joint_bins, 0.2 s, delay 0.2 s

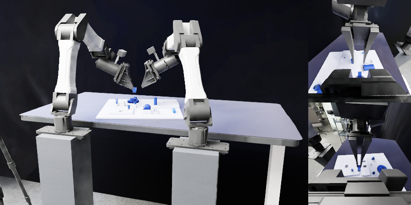R joints 23 124 107 -49 -58 -64, 392 54 125, -14 87 -48, 98 18 3, 36. L joints 0 104 73 -37 63 64, 377 115 113, 17 -89 -43, -98 -19 1, 9. Camera -881 -338 343, 94 25 -22, 26 -97 0

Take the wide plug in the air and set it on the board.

128 128 128 127 128 127 125 128 128 128 128 129 128 0
